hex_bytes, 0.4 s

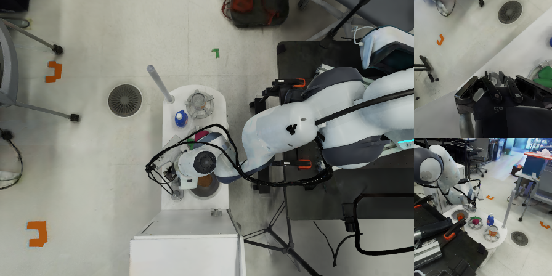R -153 971 3, -43 90 -2, 58 30 76, 37. Camera 1035, 0 99 13, 100 0 0

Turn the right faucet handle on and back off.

7D883F7FD7F780FB0595A
